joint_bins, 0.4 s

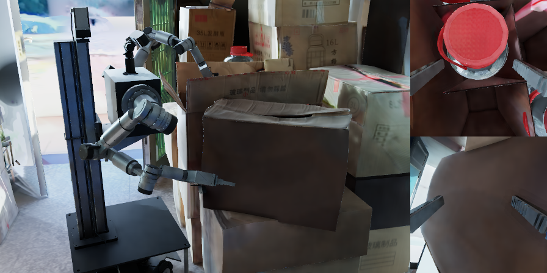R joints 55 -128 -31 -133 83 67 72, 251 -406 696, 93 0 -37, -14 93 -35, 92. L joints -49 63 29 -103 -110 62 -51, 501 226 884, 44 -13 -89, -31 -95 -1, 92. Camera -349 -1654 1395, 36 87 -34, 92 -38 0

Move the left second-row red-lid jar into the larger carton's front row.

128 128 128 128 128 128 128 255 148 121 136 125 146 109 144 255
